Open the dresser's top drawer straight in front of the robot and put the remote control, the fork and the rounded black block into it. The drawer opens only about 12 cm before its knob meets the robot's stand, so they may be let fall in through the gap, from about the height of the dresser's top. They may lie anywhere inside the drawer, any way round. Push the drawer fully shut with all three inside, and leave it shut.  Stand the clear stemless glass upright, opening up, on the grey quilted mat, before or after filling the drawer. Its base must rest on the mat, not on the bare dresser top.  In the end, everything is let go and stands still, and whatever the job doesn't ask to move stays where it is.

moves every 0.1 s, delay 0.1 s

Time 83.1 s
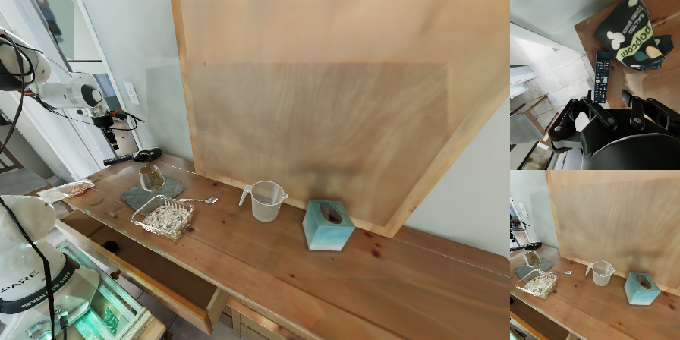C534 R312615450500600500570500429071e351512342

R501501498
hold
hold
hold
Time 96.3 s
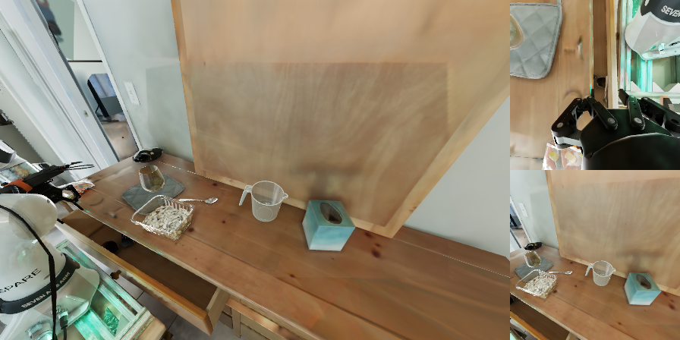C534 R333637349542591494462512408059e358496282

hold
hold
hold
hold
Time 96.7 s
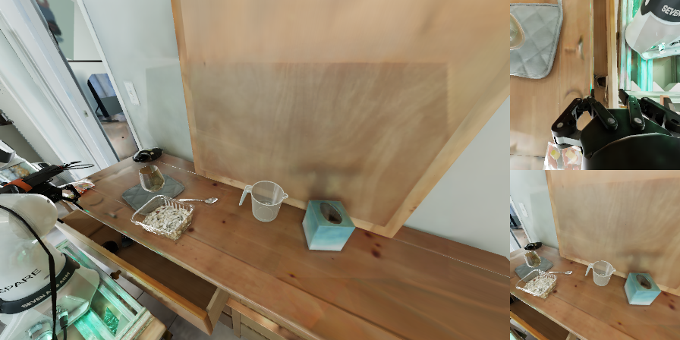C534 R333637349542591494462512408059e358496282

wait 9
R499502497496493500494
R498504494492486501494
R497506491488479501490
R497507489486476501495
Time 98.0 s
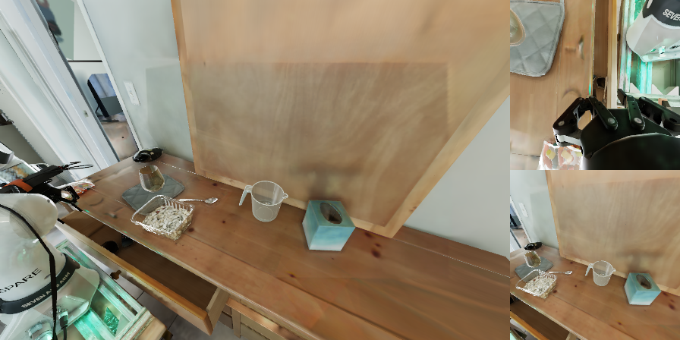C534 R333637348543590495468510406052e359496281

R497508489484475501490
R497509488483475501495
R497509488482475501490
R496510488482475501495
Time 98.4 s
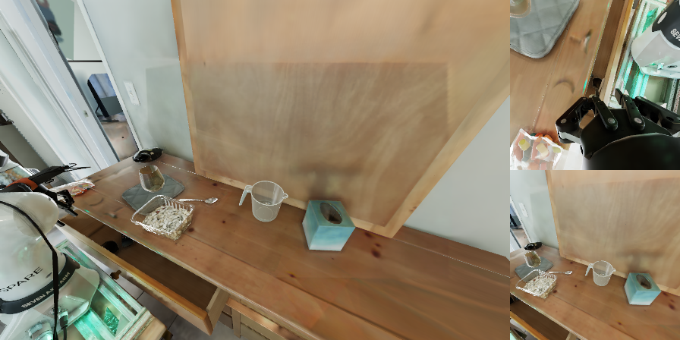C534 R332638345544590495492499400042e359496282

R496510488482474501489
R496510488482474501494
R497510488482474501489
R497509488482475501495
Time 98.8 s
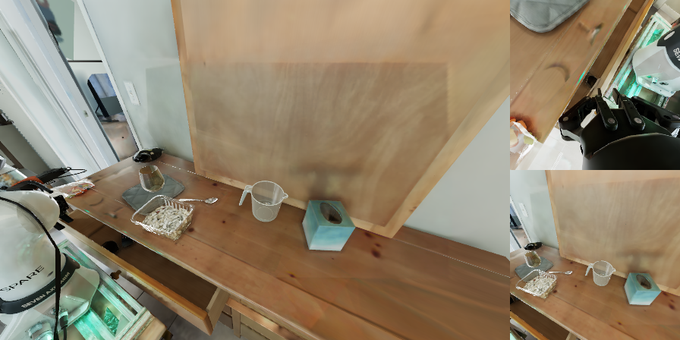C534 R332640341545589494516485403030e359496284

R497509489482475501490
R496509489483475501495
R496510488483475501489
R496510488482474501494
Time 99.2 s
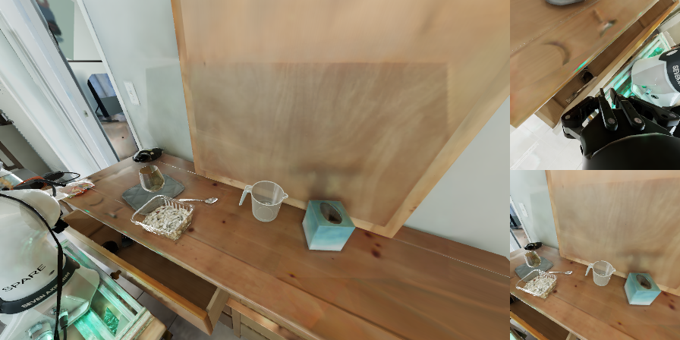C534 R331641338547588493539472412020e358495286

R497510488482474501490
R497510489482474501495
R497510490482475501490
R497511490482475501494
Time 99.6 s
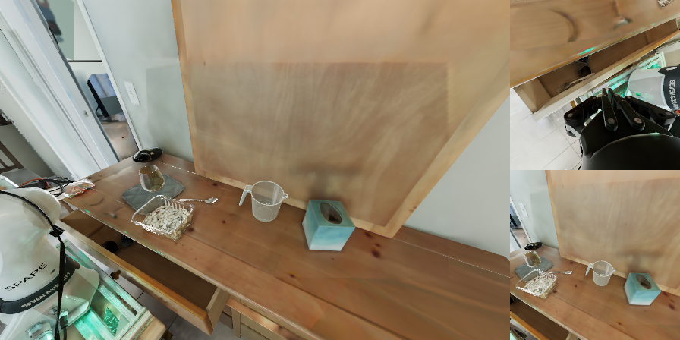C534 R330643335549587493559461430008e358495288

R498514492486479501493
R499518494489483500500
R502526498494490500500
R504534500497496500500
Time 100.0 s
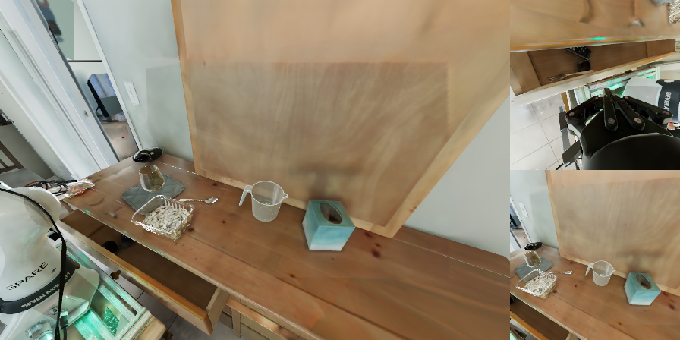C534 R331645333551586493571454447001e356495291

R508536506501499500500
R511536511504502499500
R514528519506503499500
R516522525508503499500
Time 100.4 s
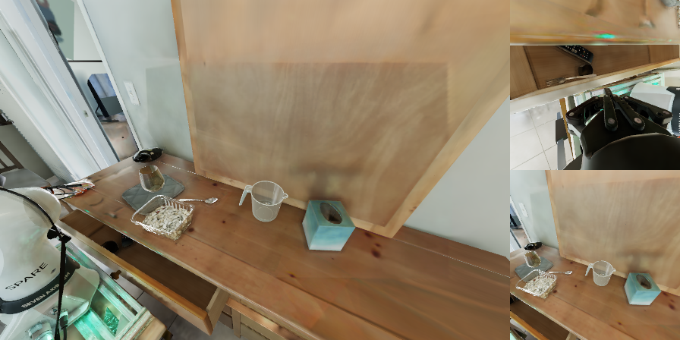C534 R334652335554584500572454447001e352496298

R519518530512502498500
R522516534516501497500
R524518534517500496500
R525522531517499495500
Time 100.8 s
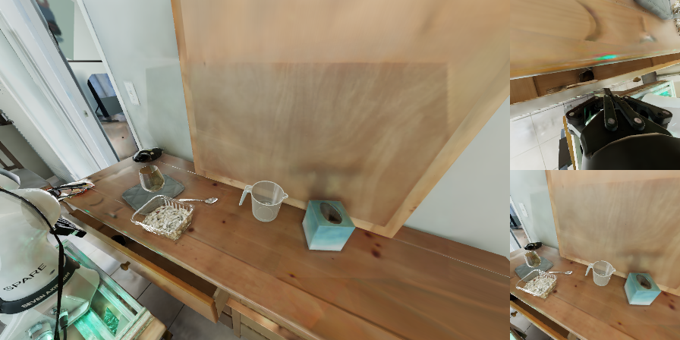C534 R340655344557581514570460441001e349497306

R525527529515499495500
R525530527515499495500
R522531528514499495500
R519530527513498494500
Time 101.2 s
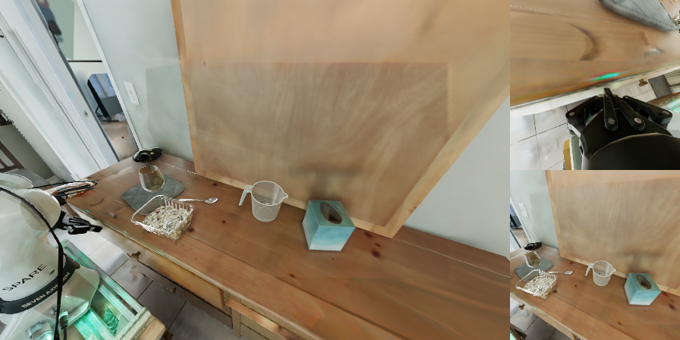C534 R347659352559574532572470437001e345500315

R513526521509499495500
R509523519507500496500
R507520517505500496500
R507517517504499496500
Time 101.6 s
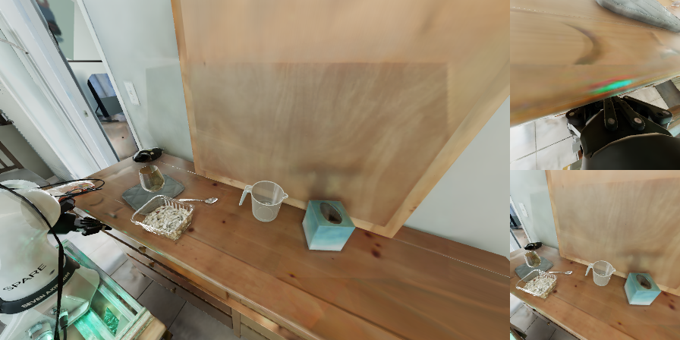C534 R351664358561567542572475435001e340505325

R506515515503500497500
R506513513
R506512512
R506510513
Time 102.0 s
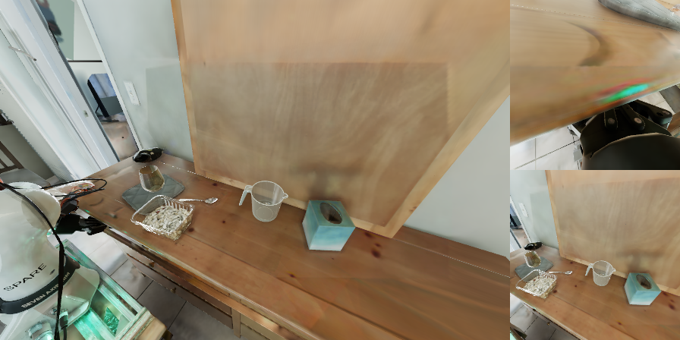C534 R352666361562564545572477435001e338507329

R507510513
R508509515
R508509516
R508509516
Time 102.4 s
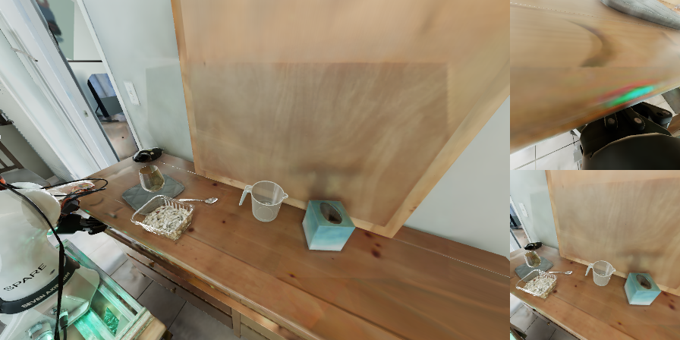C534 R352666362561564546573477435001e338508330

R508508516
R508508516
R508508516
R508508516
R508508516
R508508516
R508508516
R502503503498502499500
R497498489498503499500
R495496484498503500500
R487486472496506501500
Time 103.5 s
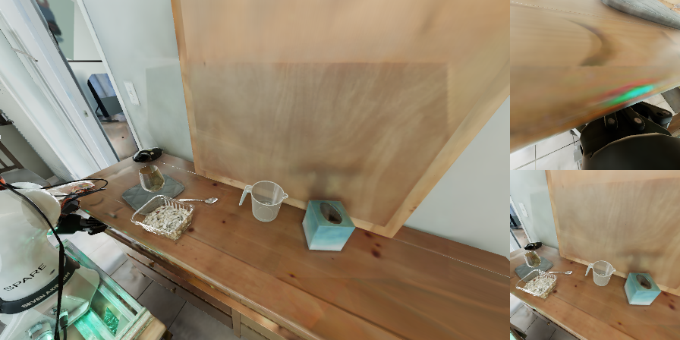C534 R352666361562565545572477435001e338507329

R482476463494508503500
R480463464490512506514
R479454469488515509507
R480447478487517512509
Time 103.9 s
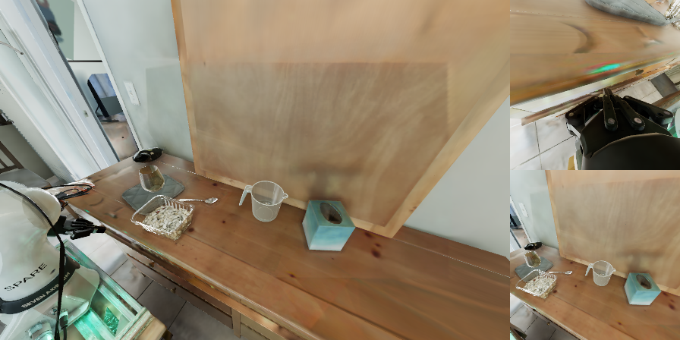C534 R347660352565568535564475428008e341503320

R481444484487517514500
R485448489487515516516
R489452492487514517513
R495456495485513517526
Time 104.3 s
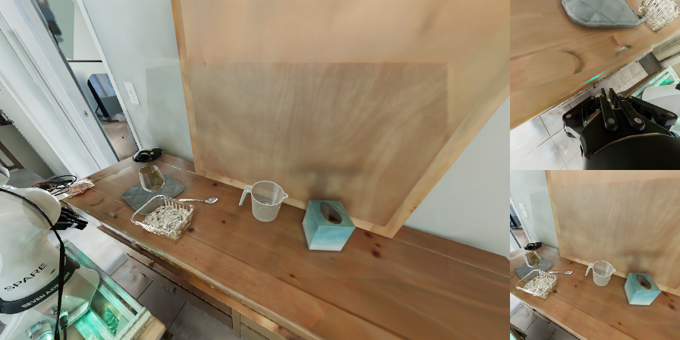C534 R340645347561578513552473419020e353496297

R496459496484512518516
R496461497483512518531
R495461498483512519522
R493460500483512519529
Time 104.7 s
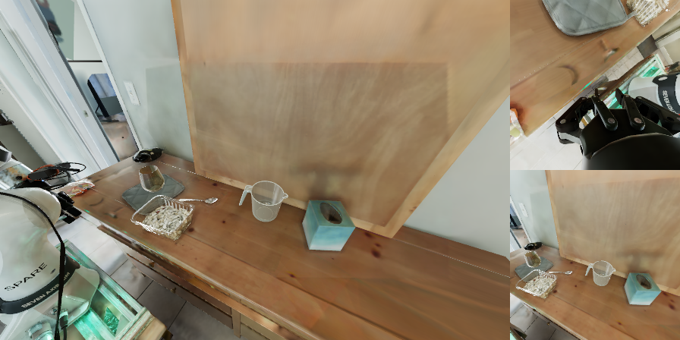C534 R340633346549587493543469415048e365496282

R491459501482512520520
R491459503483512520531
R492459504483512520524
R494471505487508515515
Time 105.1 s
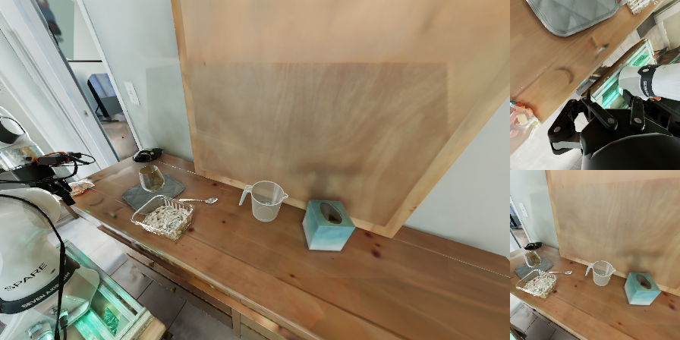C534 R338622345532591474537463415078e372497277

R496482505491505510505
R496492504495502506500
R497497503496500504500
R497498503497500503500
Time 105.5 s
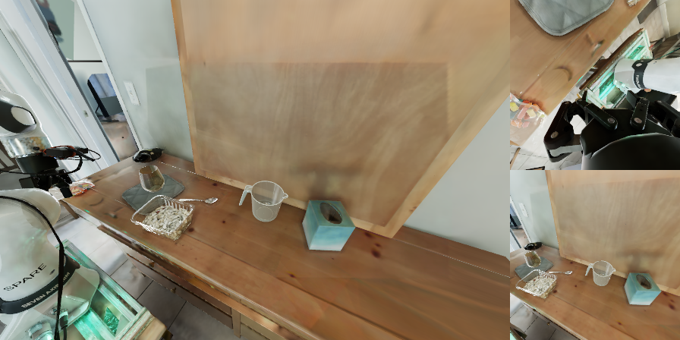C534 R338616346523592467535461415088e374497276

R497498503497500503500
R498498504497500503500
R499499504498500502500
R500500503
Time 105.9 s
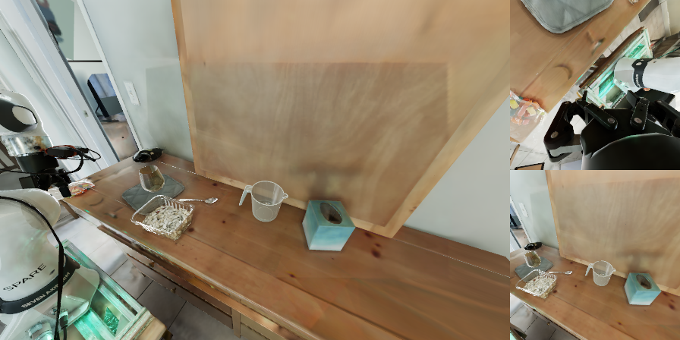C534 R337615346520592466537460416088e374497276

R500501502
hold
hold
hold
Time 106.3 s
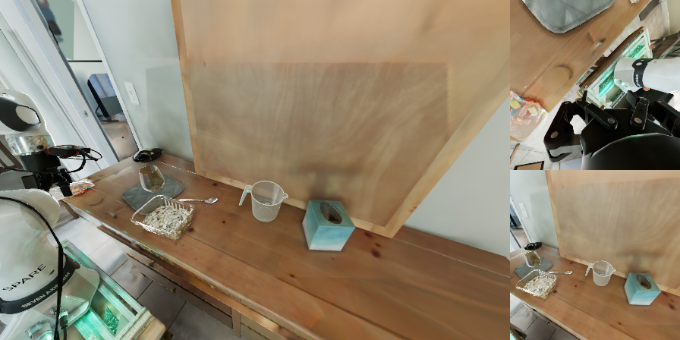C534 R337616346520591465537460416088e373497277

hold
hold
hold
hold
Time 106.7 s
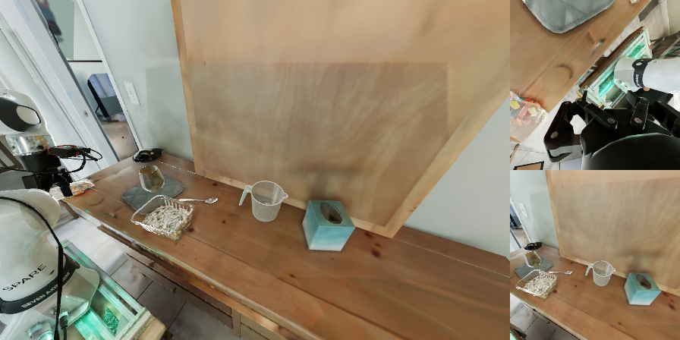C534 R337616346520591464537459416088e373497277

hold
hold
hold
hold
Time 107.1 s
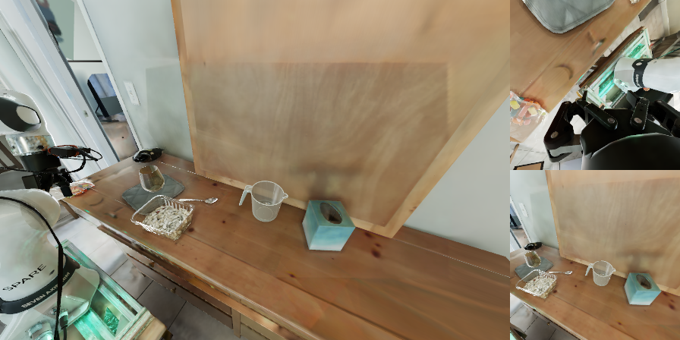C534 R337616346520591464537459416088e373497277

hold
hold
hold
hold
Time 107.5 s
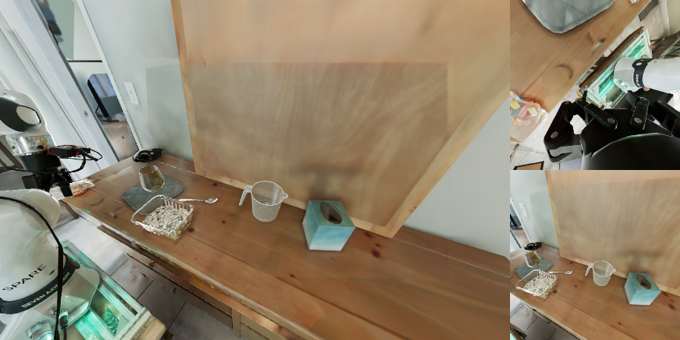C534 R337616346520591464537459416088e373497277

done
